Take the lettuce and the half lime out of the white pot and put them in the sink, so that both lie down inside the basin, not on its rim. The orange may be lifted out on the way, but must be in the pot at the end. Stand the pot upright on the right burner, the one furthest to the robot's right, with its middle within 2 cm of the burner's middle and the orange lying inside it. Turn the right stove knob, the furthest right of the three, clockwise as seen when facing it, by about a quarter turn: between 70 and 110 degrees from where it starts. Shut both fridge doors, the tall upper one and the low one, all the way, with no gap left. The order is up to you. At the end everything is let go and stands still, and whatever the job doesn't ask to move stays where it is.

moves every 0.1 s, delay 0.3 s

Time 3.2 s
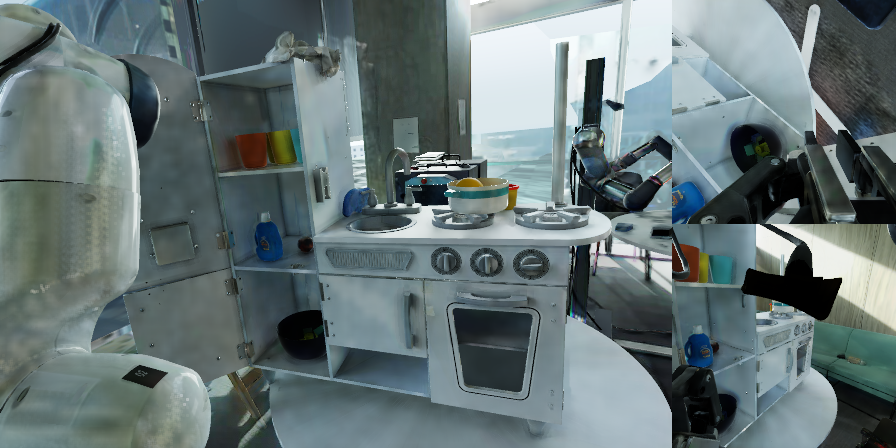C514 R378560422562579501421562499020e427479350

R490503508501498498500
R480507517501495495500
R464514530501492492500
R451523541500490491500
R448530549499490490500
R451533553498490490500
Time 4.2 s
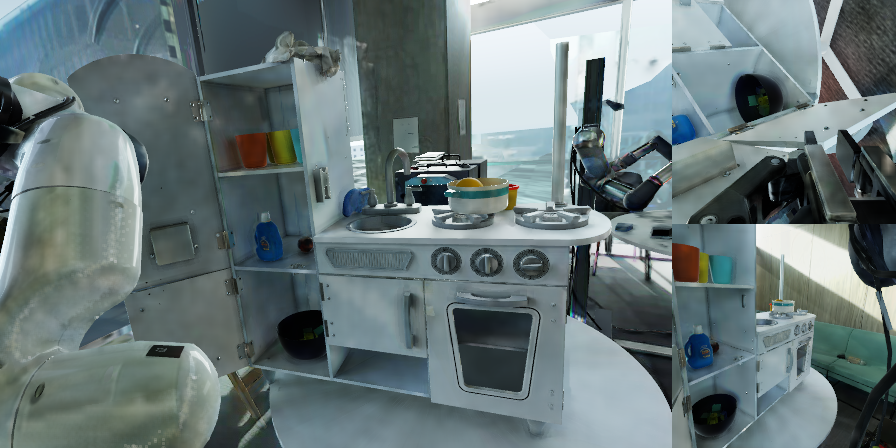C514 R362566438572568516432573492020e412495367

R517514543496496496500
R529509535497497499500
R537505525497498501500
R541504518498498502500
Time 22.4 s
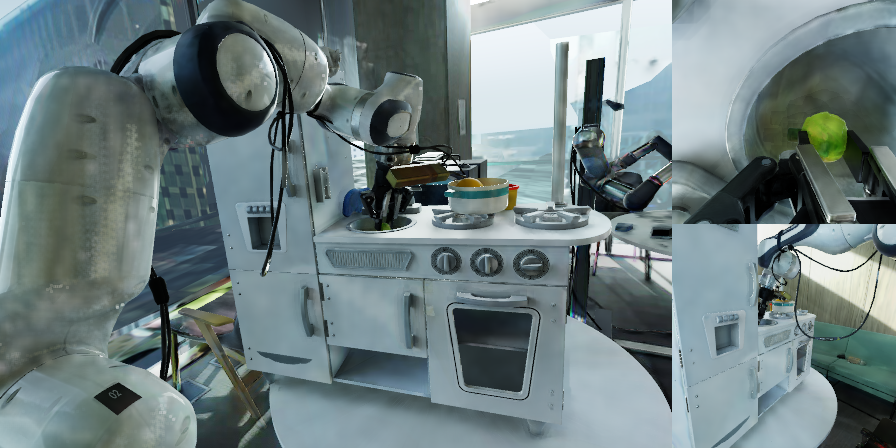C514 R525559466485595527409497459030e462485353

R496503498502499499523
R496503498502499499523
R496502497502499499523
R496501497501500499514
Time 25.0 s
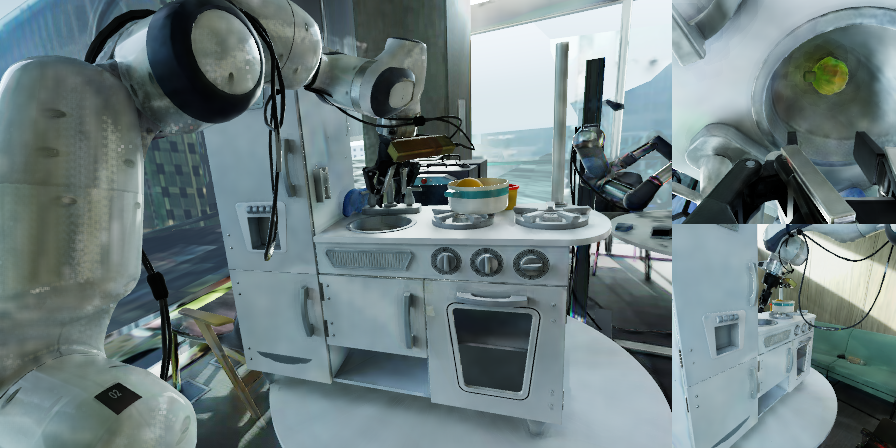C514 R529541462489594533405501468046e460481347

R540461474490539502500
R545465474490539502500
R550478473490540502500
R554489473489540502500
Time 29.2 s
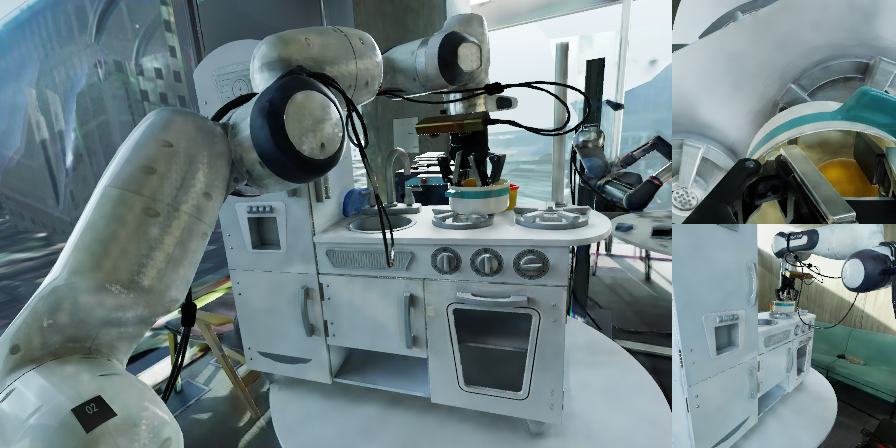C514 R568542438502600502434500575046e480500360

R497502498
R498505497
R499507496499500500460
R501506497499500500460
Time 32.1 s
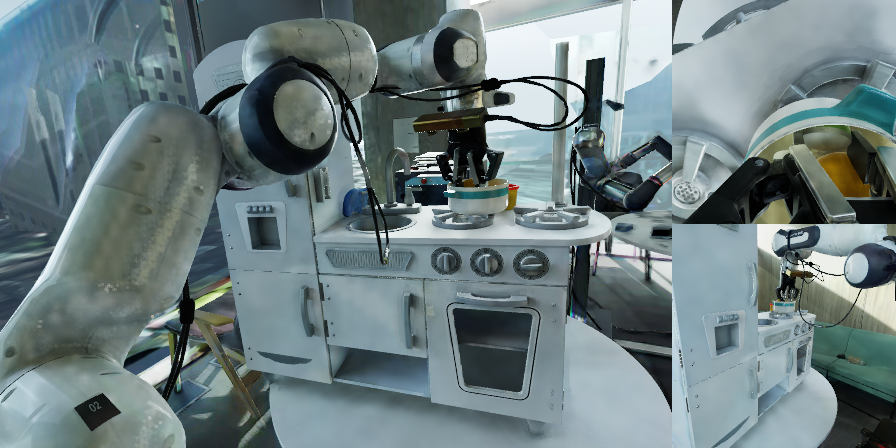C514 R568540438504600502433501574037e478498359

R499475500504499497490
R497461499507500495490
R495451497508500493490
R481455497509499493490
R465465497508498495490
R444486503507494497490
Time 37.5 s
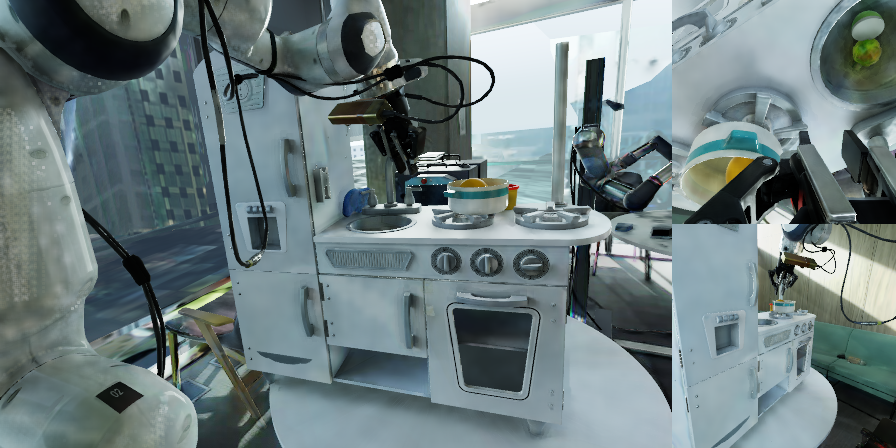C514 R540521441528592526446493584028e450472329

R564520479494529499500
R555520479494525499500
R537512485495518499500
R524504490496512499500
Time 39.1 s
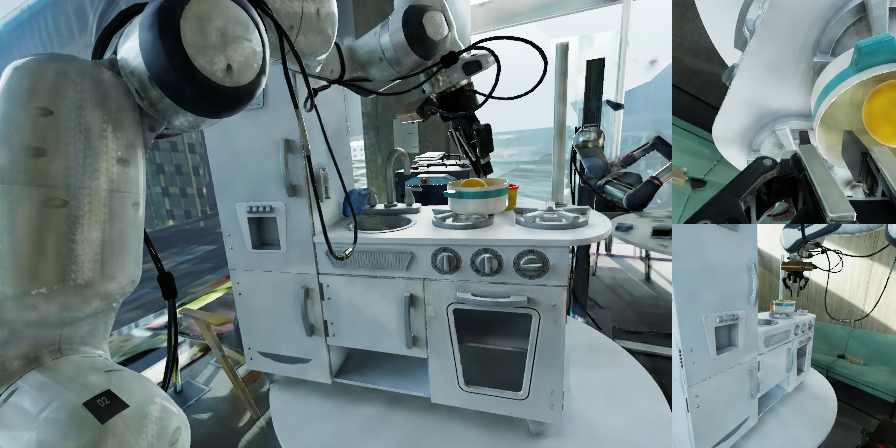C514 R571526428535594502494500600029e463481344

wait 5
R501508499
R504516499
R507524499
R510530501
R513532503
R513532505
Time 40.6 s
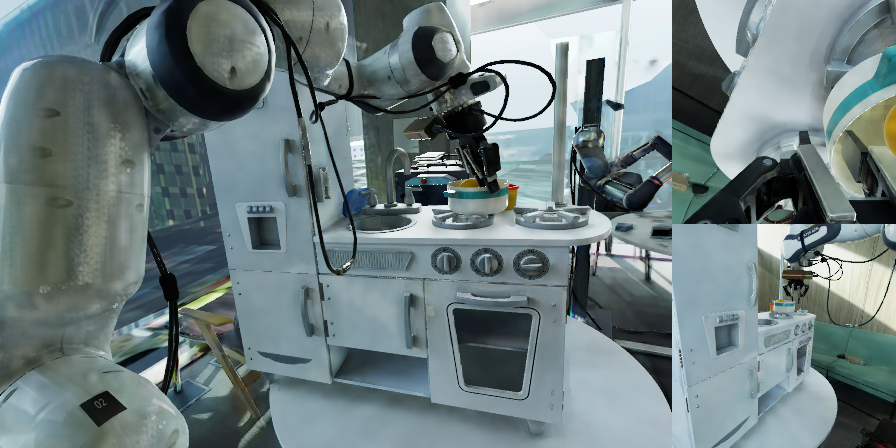C514 R574535427533594500494502600029e465482345

R502501503
hold
hold
hold
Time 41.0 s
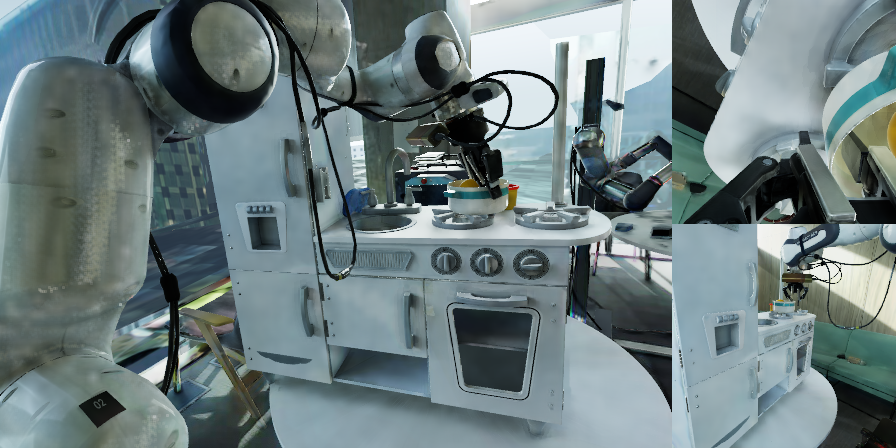C514 R576537428534594501494501600029e465482345

R499500500500499501472
R498499500500499501472
R498499500500499501475
R498499500500499501485
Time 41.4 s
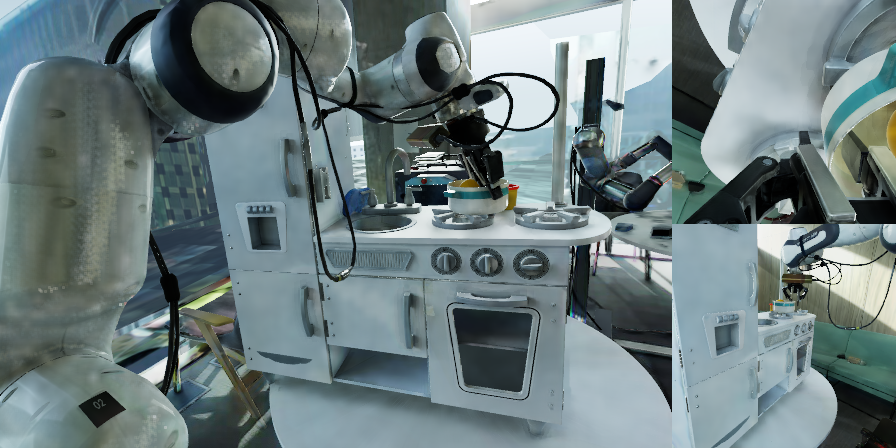C514 R576538428535594502494501600027e465482345

R499499500500499501495
hold
hold
hold
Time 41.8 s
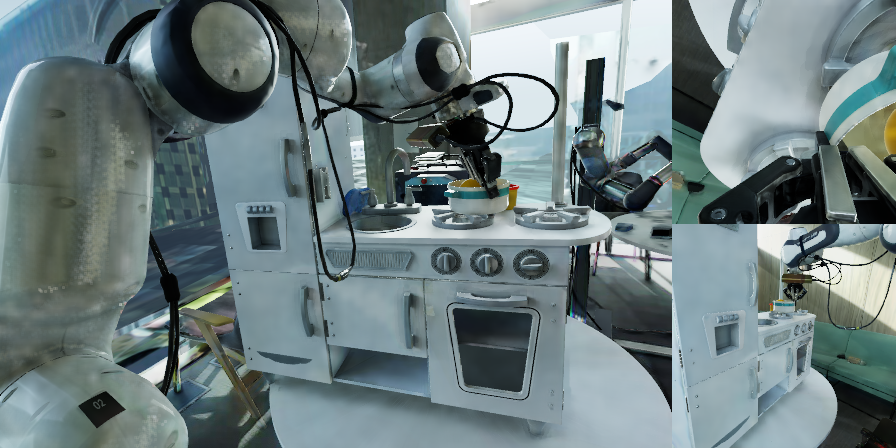C514 R576538428535594502494500600004e465482345

hold
hold
hold
R500491500
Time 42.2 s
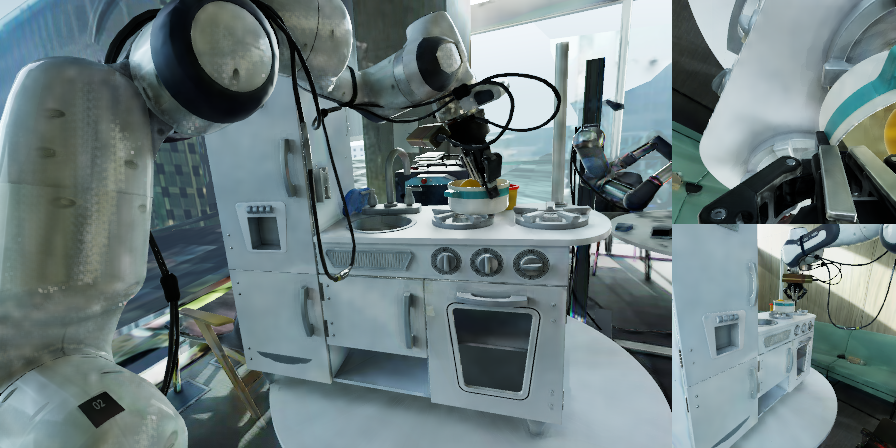C514 R576538428534594502493500600004e465482345

R501482501500501499496
R510477499
R519475496
R533483490500500499496
R545491487
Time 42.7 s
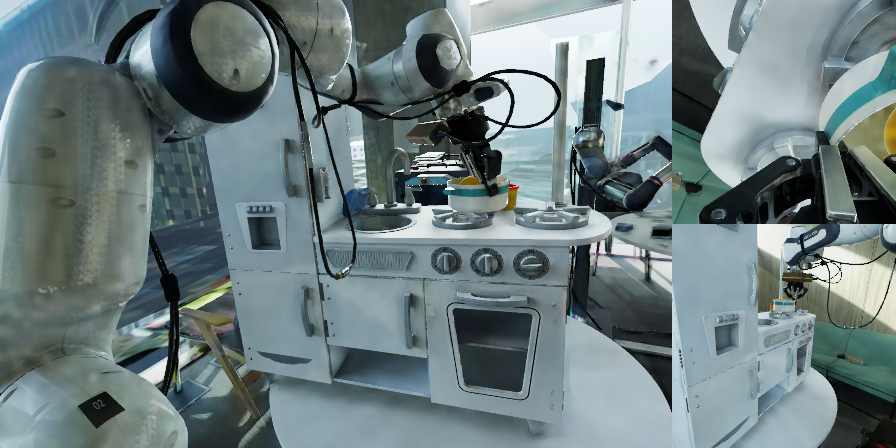C514 R576536428534594502493500600004e465482345

R553498487
R556502488
R556502489
R556502490
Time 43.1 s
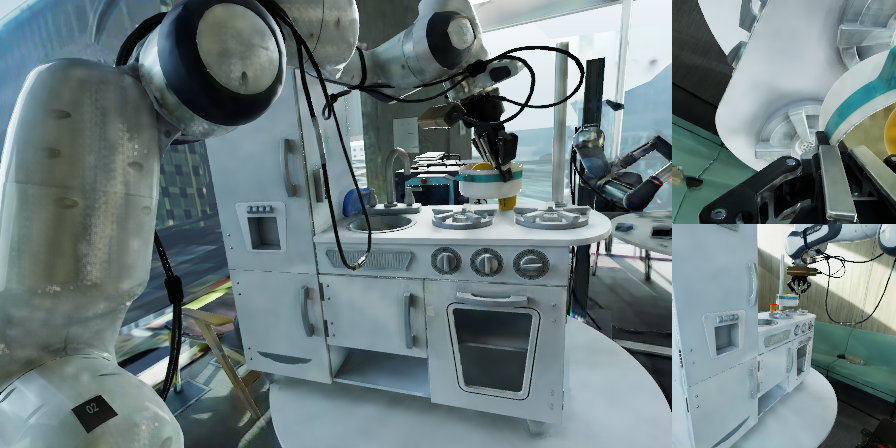C514 R583529424535594504492499600004e468484345

R550506490
R546510491
R533513495499500500496
R521514499
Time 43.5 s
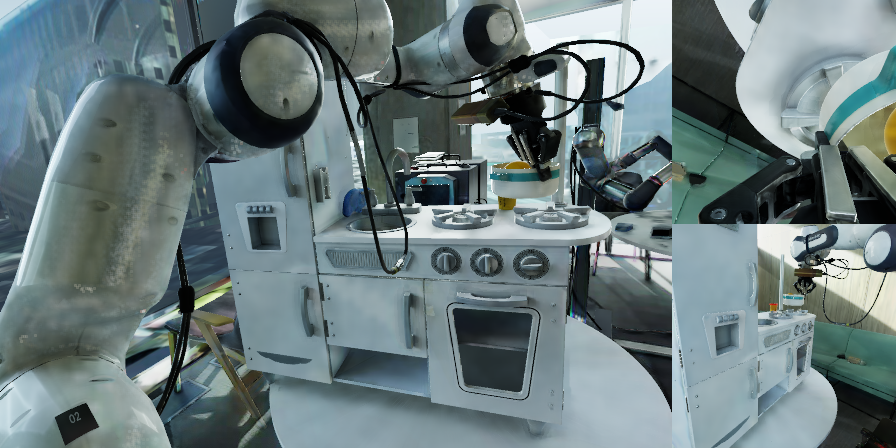C514 R597530417534594503493499600004e477490348

R512511503
R506509505
R504506506
R504506505
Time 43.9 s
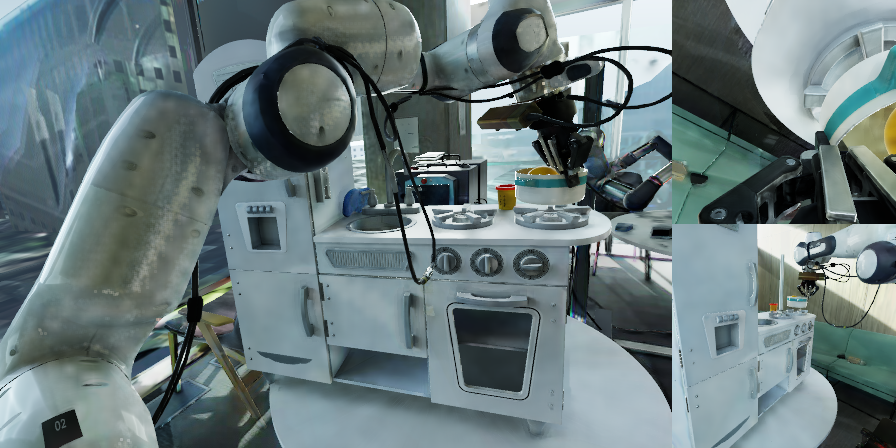C514 R606534414533594503493500600004e484496349

R505508504
R505509503
R505508503
R506507503
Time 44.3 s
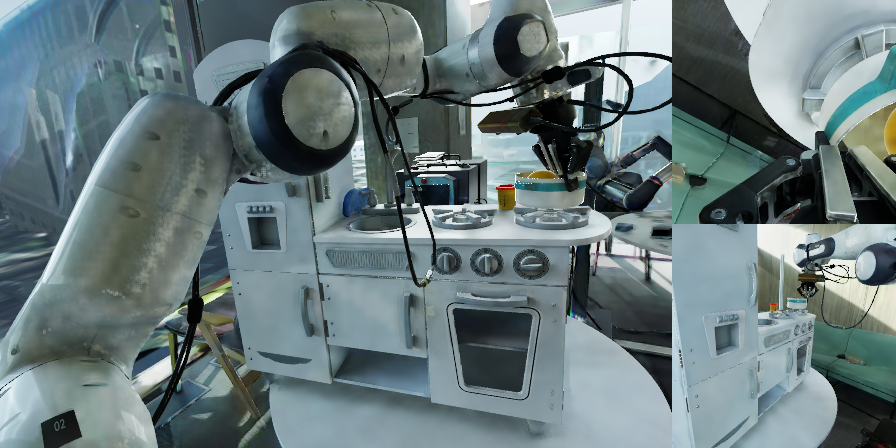C514 R606535414533594503492500600004e485497350

R506505503
R506504504
R506504504500501498522
R506504504500501498522
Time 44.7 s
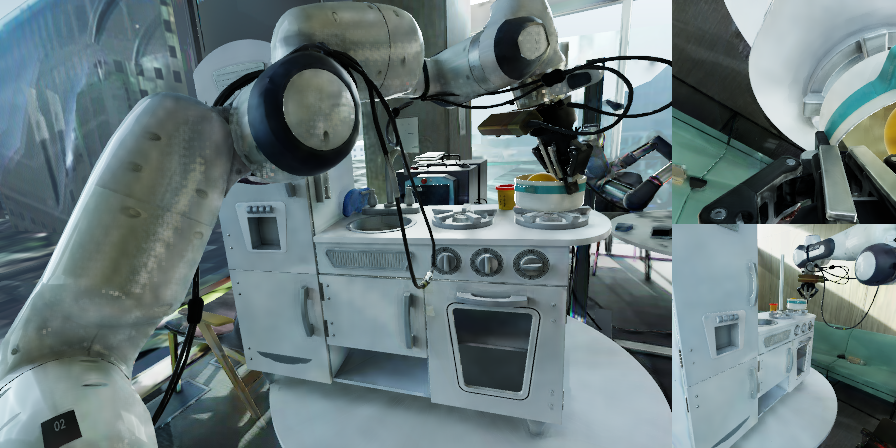C514 R606537414532595502492500600004e485497350

R505503503500501498520
R504503502500501498510
R502502501
hold
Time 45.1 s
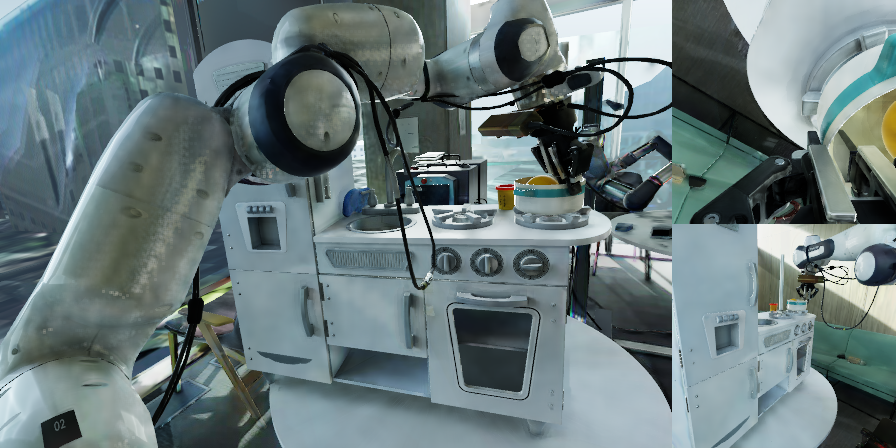C514 R607537415533594503492500600020e485497350

hold
hold
hold
R500499498
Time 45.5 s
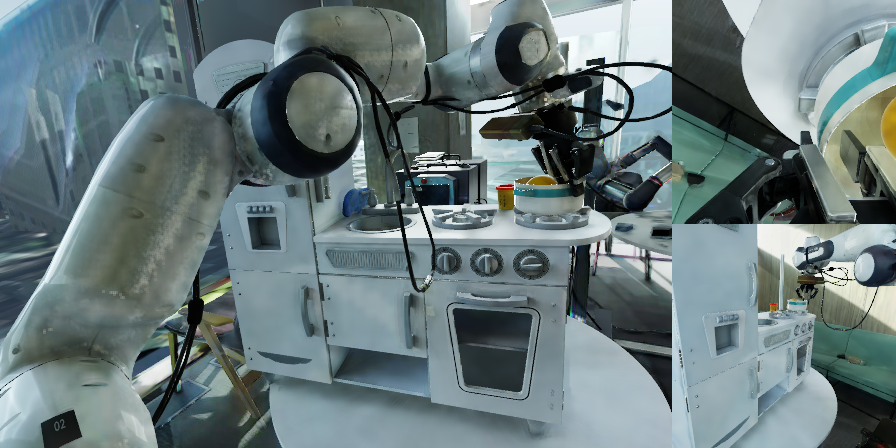C514 R608538416534594503492499600026e485497350

R500499498
R500499498
R500499498
hold
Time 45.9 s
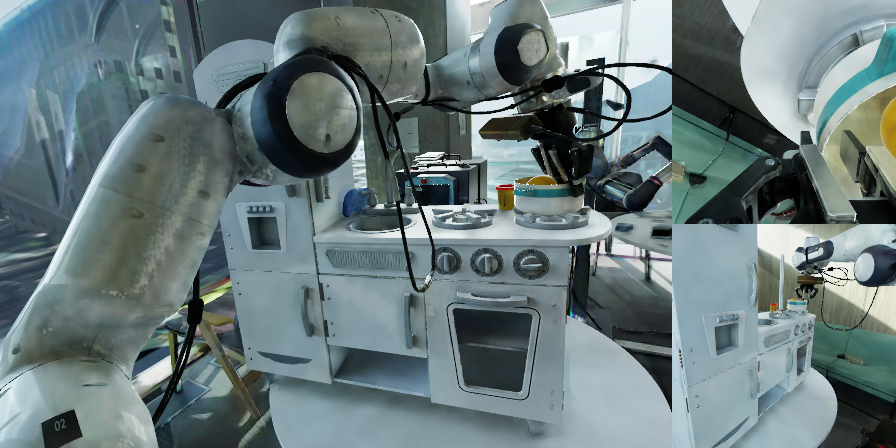C514 R607538416534594503493500600026e485497350

hold
R497486499
R494473499
R489459496
R484451493501499502500
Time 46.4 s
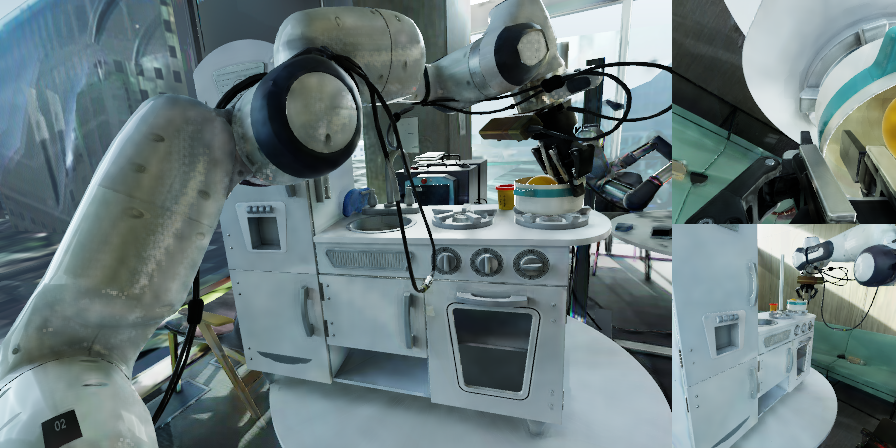C514 R608538415534594502493500600026e485497350

R479464489509494504500
R482479490510493505500
R477495485518487508500
R471507481525482509500
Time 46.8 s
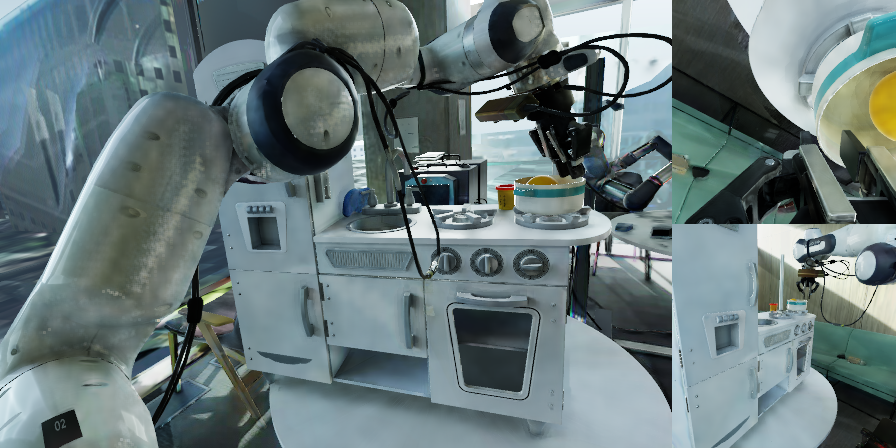C514 R606527415536593504493499600026e484496349

R464513476530478510500
R456514471532477510500
R452513470533477509500
R452514474533477508500
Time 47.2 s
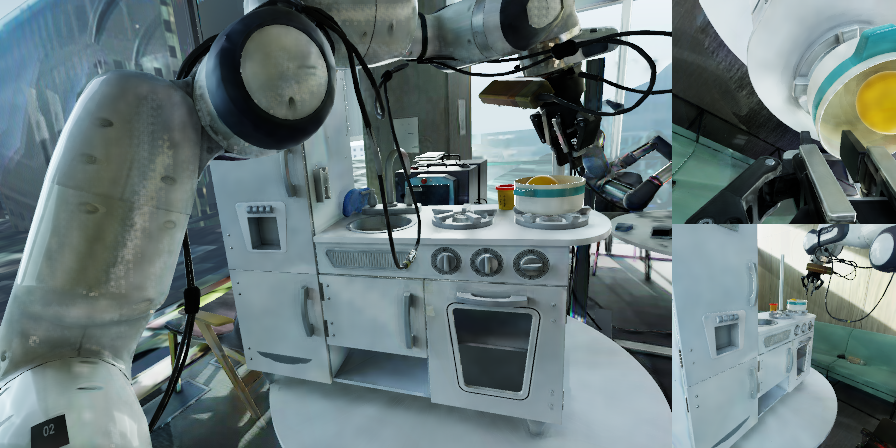C514 R602524411529593523484481597026e479488341

R456514478534478507500
R461516483534478507500
R465516486534478506500
R472518490534487505500
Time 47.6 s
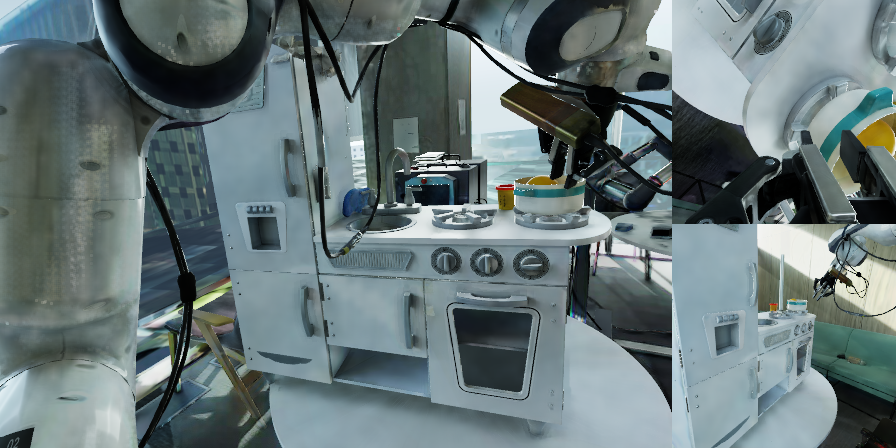C514 R592530401511582556469449580026e472479328

R478518492533497504500
R483523495532509504500
R484525497531517504500
R487527498529523504500
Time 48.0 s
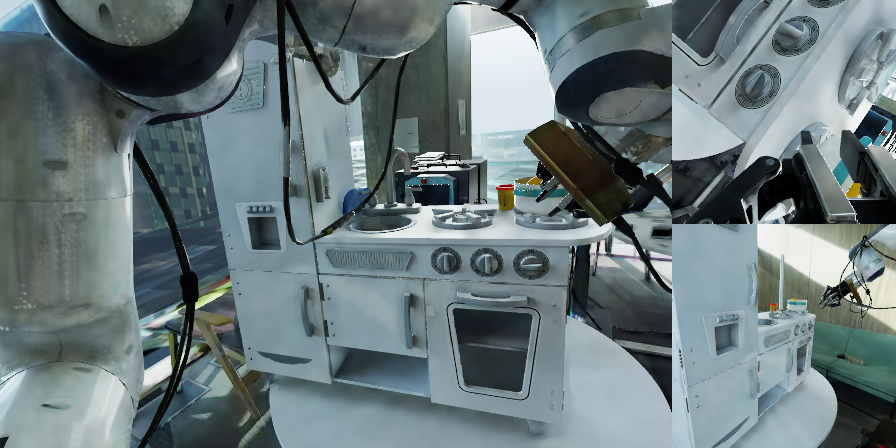C514 R583538394493560579464424555026e471478322

R490529498528526505500
R493531499527527505500
R496533499526528505500
R500532498524527504500
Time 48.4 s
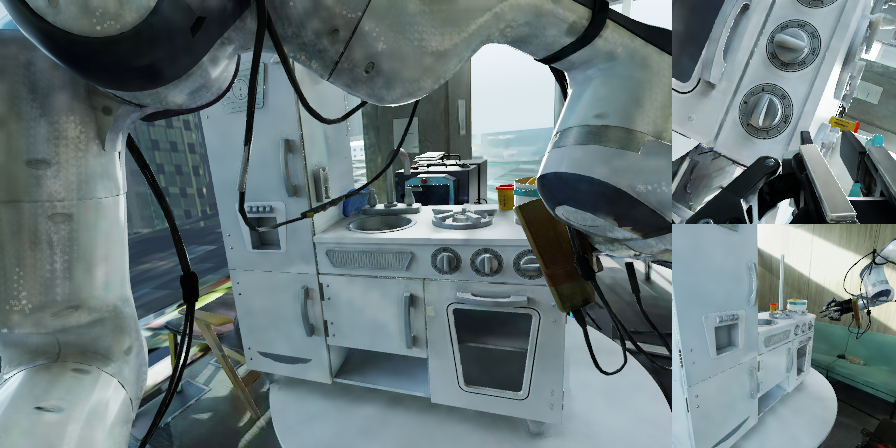C514 R579550393504533594479408533026e470477320

R504530497522525504500
R508516498516517501500
R511502498510510498500
R514490498506506496500
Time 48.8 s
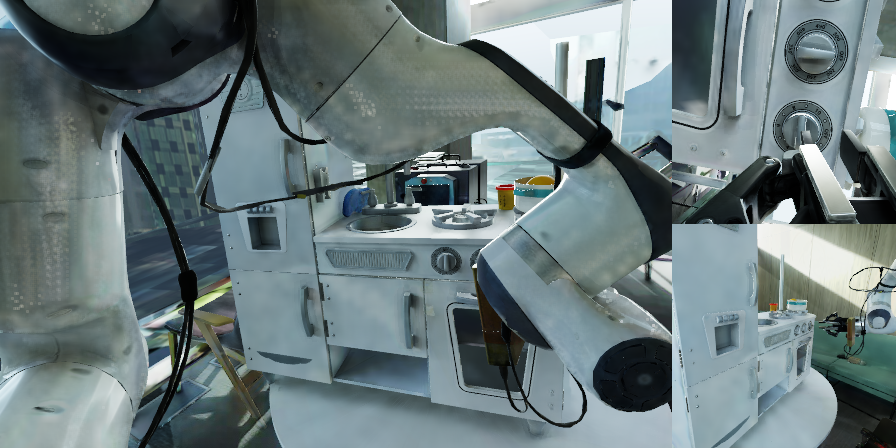C514 R576564393528511595495401513026e469477320

R515483499505504495500
R514482500504503495500
R513482500504502494500
R512485500503502495500
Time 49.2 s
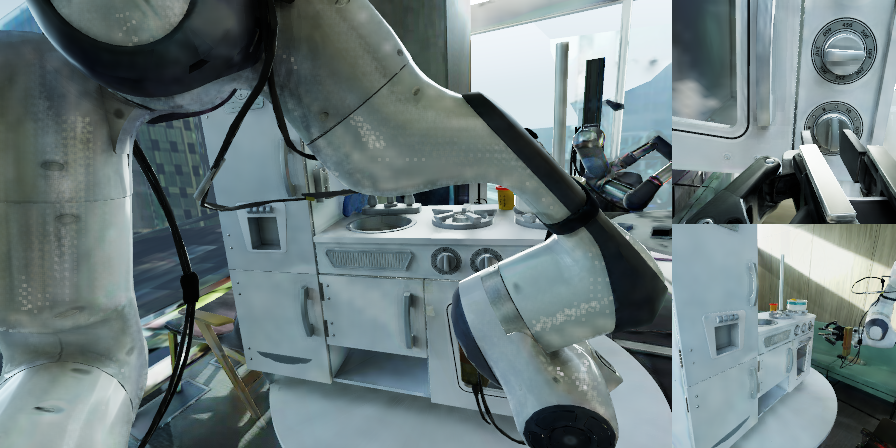C514 R575570393537505593500400506026e471478321

R509490500502501497500
R505496500
R502499501
hold
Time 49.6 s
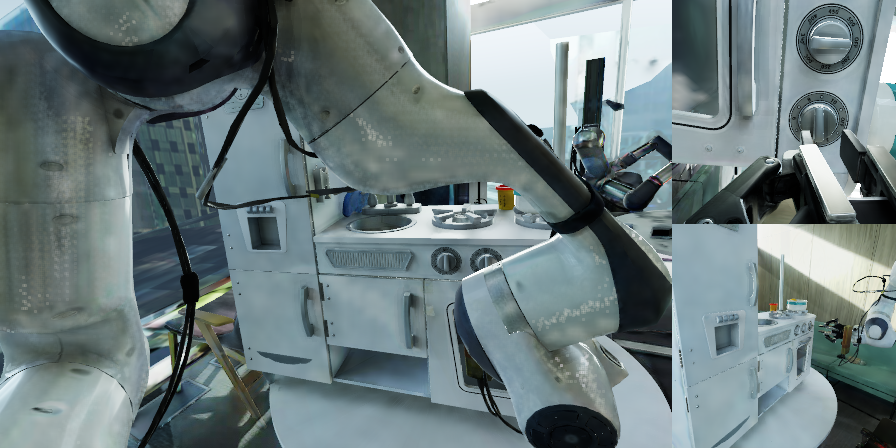C514 R577566393539501592496400503026e471478321

R500502501
R500503500
R501503500
R501503500
R501502500
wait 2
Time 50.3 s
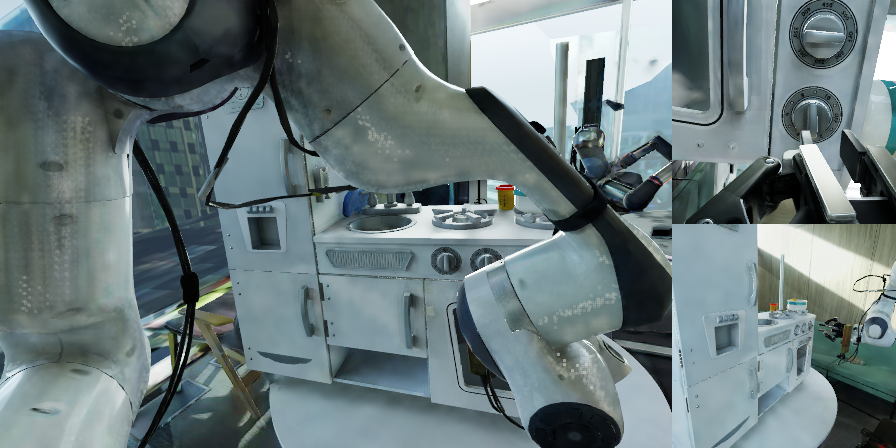C514 R578565393539500592495400502026e471478321

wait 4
R504500509499500498500
R508500518499500497500
R510501523498500497500
R510503526498500497500
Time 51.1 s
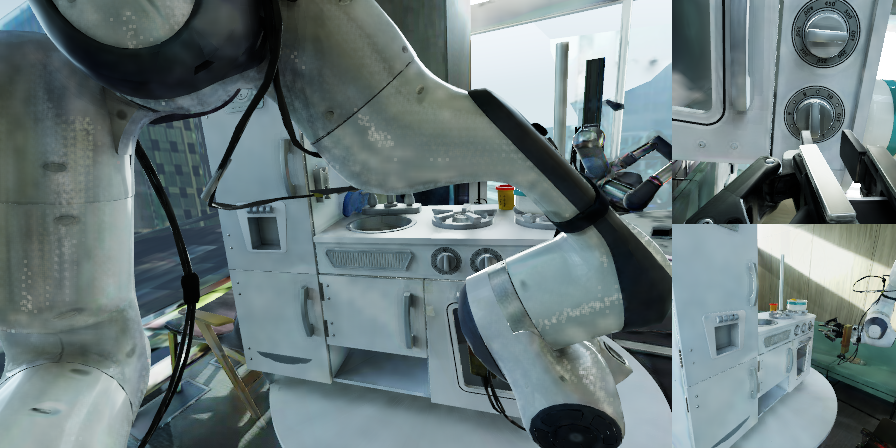C514 R578566393539500592495400502026e472478321

R508505521497500498500
R507506516
R506505512497501500500
R506505510497502501500
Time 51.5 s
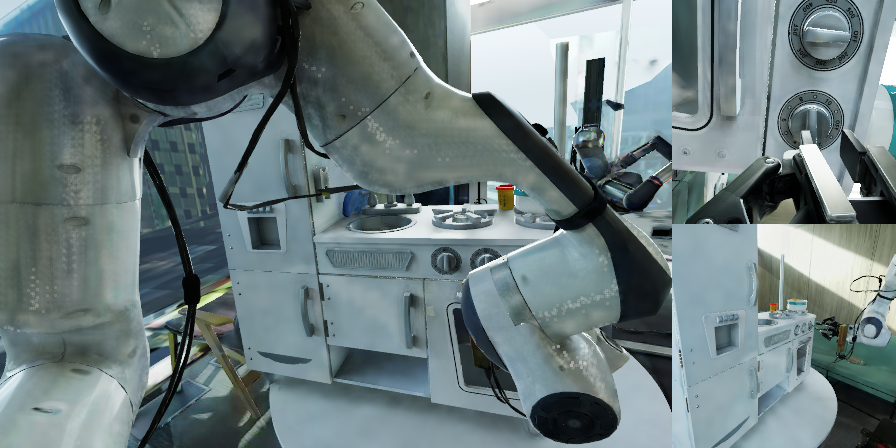C514 R580565398539498592491400501026e474479322

R505504508497502501500
R503504506497501501500
R502504504
R501504503
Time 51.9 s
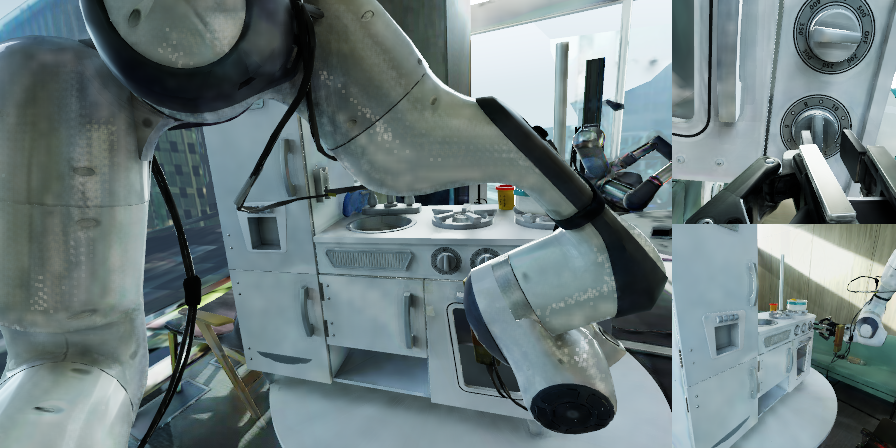C514 R582565401538498592490400502026e475480323

R501504503
R500504503
R500503503498501501475
R500501502499501501475
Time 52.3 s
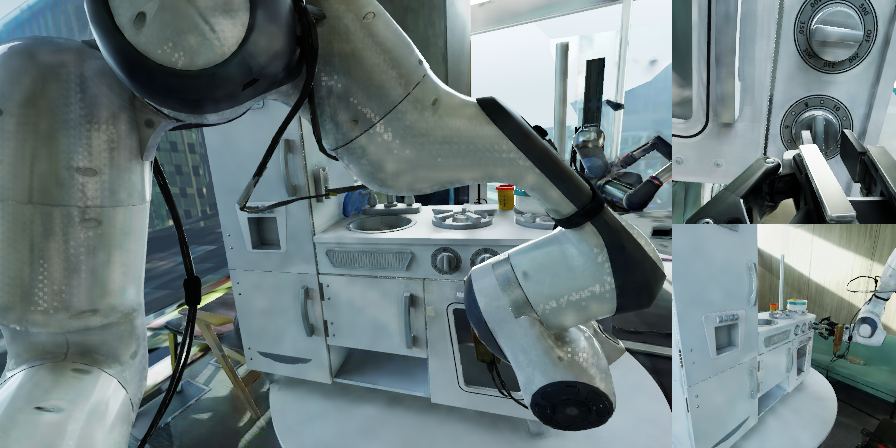C514 R582565402539498592490400502026e476481324

R500500501500501500478
R500499499500500500488
R500499499500500500492
R500499499500500500492
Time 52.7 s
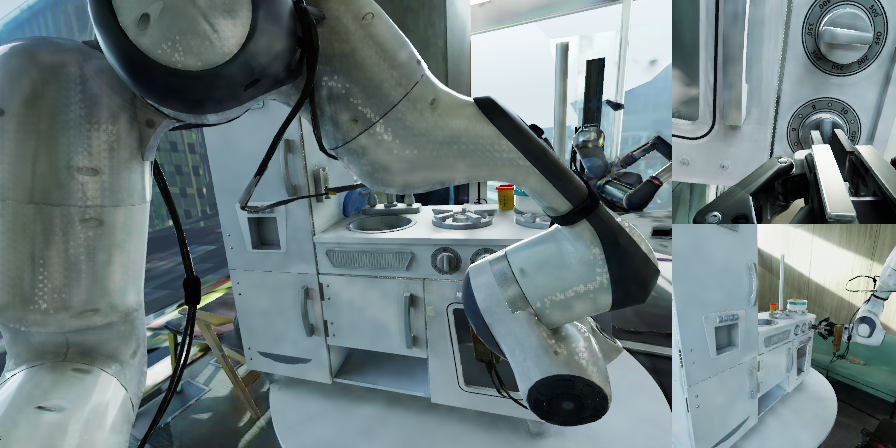C514 R582566403539500592491400504011e476481324

R500499499500500500492
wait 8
R500499499503500507492
R500499499506500514492
R500499499512500527492
R500499499516500537492
R500499499522500551492
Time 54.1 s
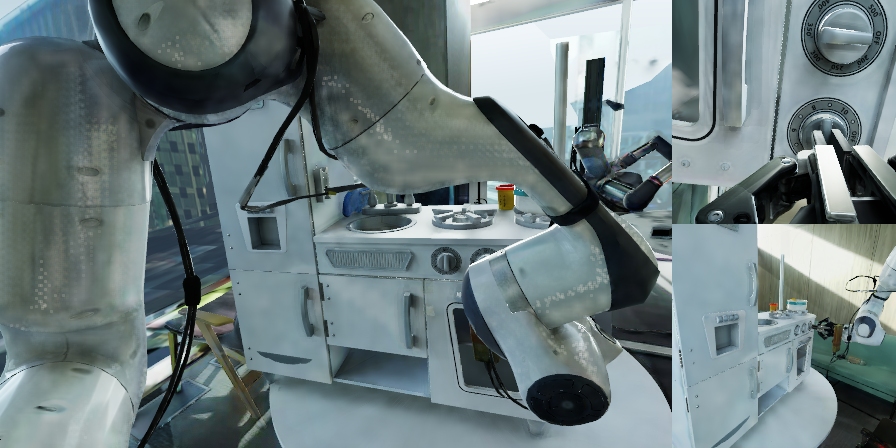C514 R582566403539500592494400503009e476481324

R500499499526500561492
R500499499529500567492
R500499499530500571492
R500499499528500566492
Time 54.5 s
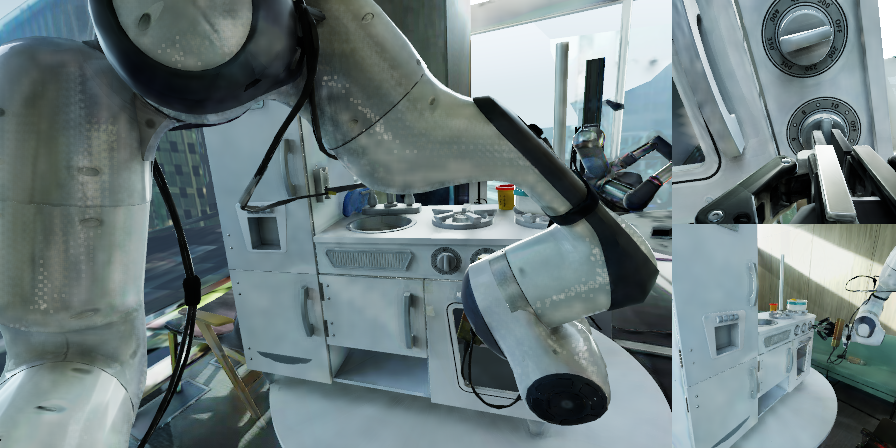C514 R582566403539500592532406487009e476481324

R500499499526500560492
R500499499520499547492
R500499499516499537492
R500499499510499524492
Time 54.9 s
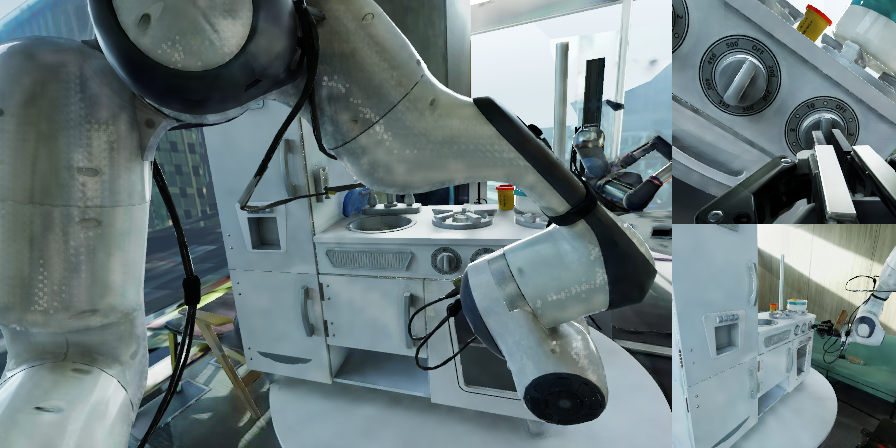C514 R582566403540500592581452465009e476481324

R500499499506499514492
R500499499503499508517
R500499499502499505517
R500499499501499503517
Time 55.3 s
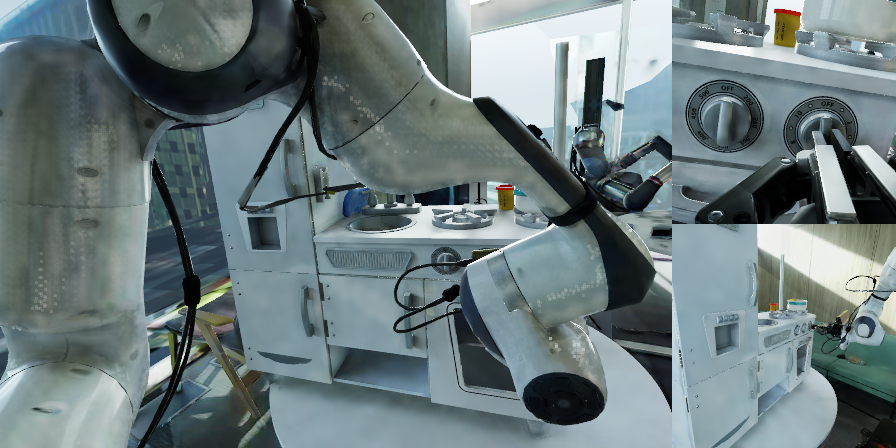C514 R582566403540500592591488460009e476481324

R499500500501499503507
R497501501
R497501501
R497501501
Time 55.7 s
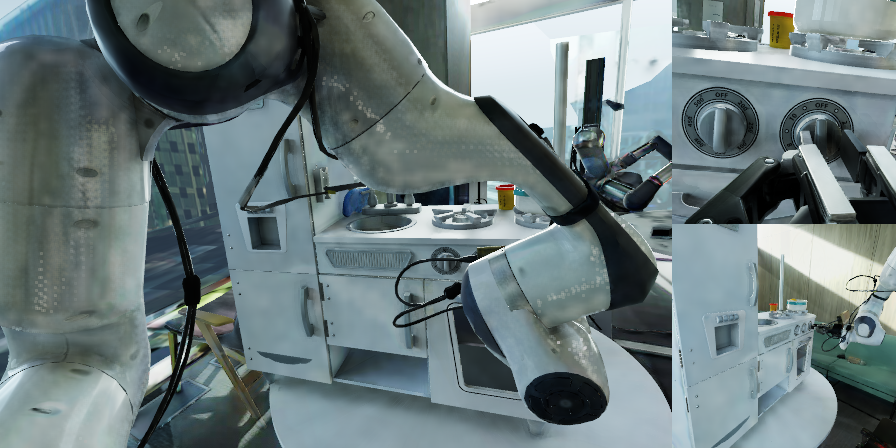C514 R583566402540500592591492460026e476481323

R498501500
hold
hold
R495500491
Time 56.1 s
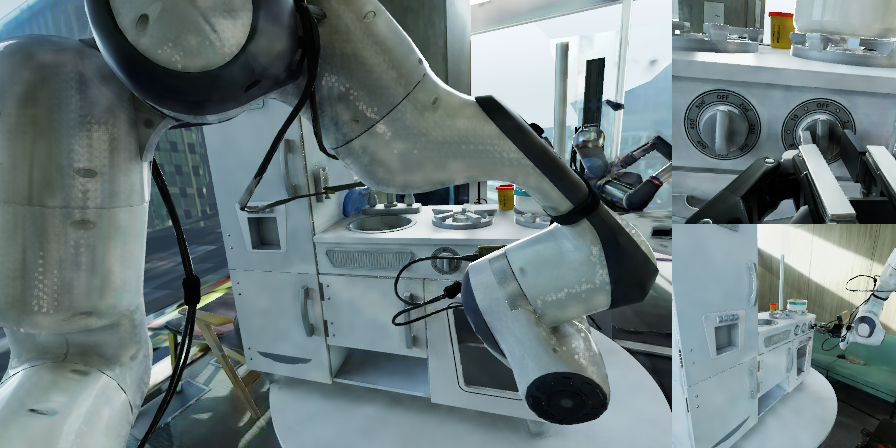C514 R583566402539500592592494461026e476481323

R492500482
R487500471
R482498463
R483496471
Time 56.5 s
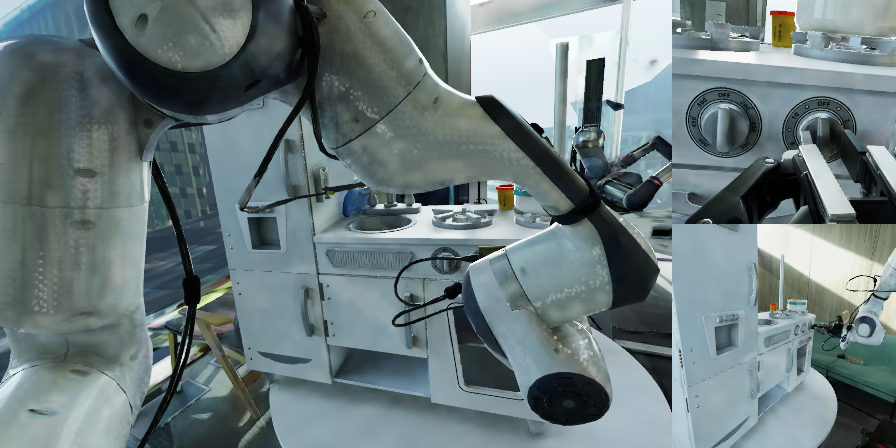C514 R582566402539501592592494461026e476480322

R486494482
R489494493
R490494499
R493496499
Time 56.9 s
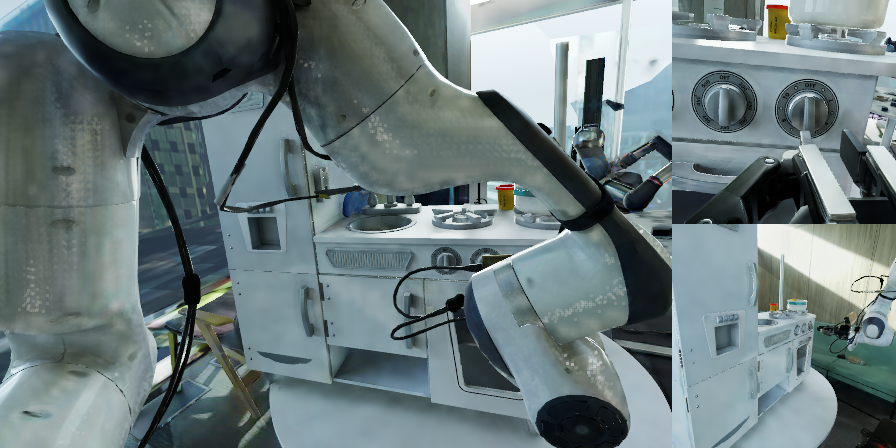C514 R581567393540502592592494460026e474479320

R497498499
hold
hold
hold
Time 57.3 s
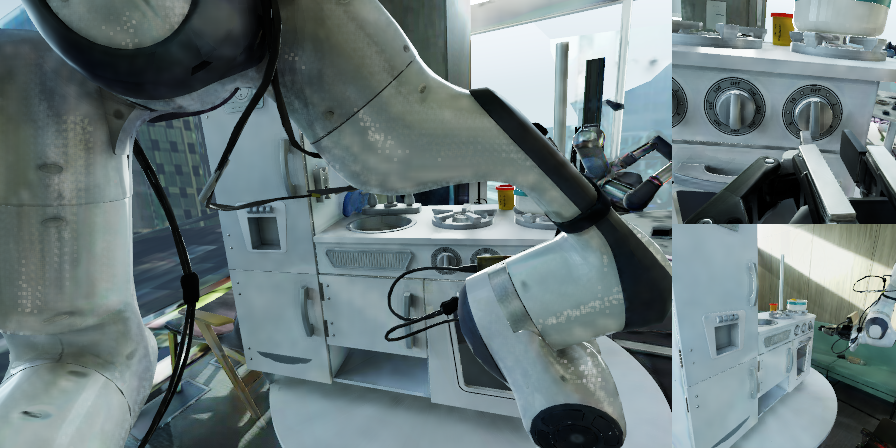C514 R578566392539500592592494461026e472478319

hold
hold
hold
hold
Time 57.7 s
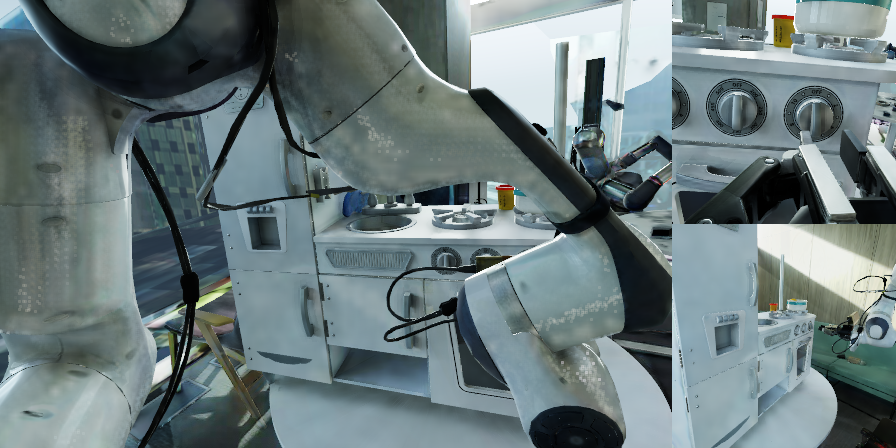C514 R578566392539500592592494461026e472478320

hold
hold
hold
hold
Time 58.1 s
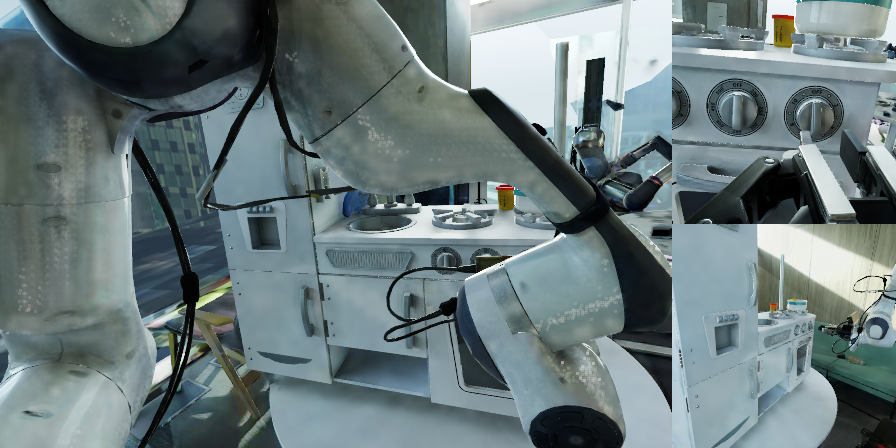C514 R578566392539500592592494461026e472478320

hold
hold
hold
hold
